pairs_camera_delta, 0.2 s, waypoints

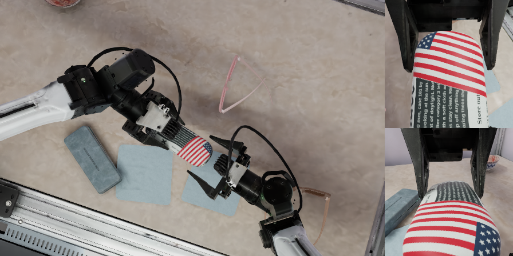R 25 63 982, -83 -52 21, 55 -83 12, 85. L -45 12 969, 68 53 50, -56 82 -11, 57. Camera 1125, 0 -14 -99

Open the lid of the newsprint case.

R: position x=-2 y=-5 z=-7 rotation rx=+1.1 ry=-0.7 rz=+0.4 grip=-1 | L: grip=-10
